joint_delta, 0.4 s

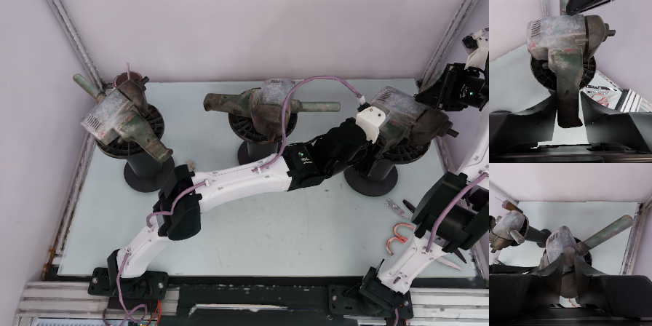R joints -32 102 109 -57 -52 -19, 415 -402 314, 73 49 -47, 35 -87 -36, 24. L joints -67 132 124 -11 -15 -13, 301 -281 247, 63 -71 -31, -71 -69 12, 47. Camera -192 -49 967, 52 8 -85, 8 -100 -4

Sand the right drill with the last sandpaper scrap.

R471486506442526467476 L502500504492500498454
